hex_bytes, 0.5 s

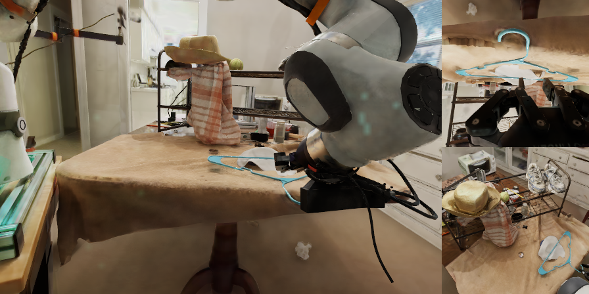R 174 165 533, -8 51 86, -99 4 -11, 33. Camera 238, 1 23 97, 100 -6 0

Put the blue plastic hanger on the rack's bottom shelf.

8078007FD7F88068049AB
